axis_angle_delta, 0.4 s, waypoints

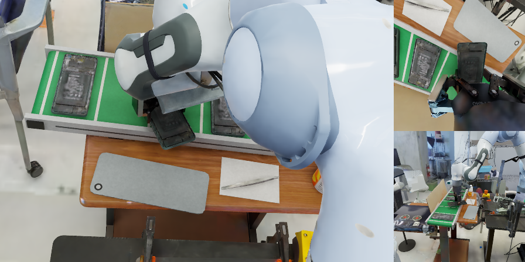R 589 87 70, -1 -1 -100, -35 94 0, 75. Camera 1 200 893, 54 -18 -82, -9 -98 15

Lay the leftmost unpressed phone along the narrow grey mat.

position: -8.9 1.8 1.0; rotation: 0.01 0.00 1.00 37.4; gripper: 6.2
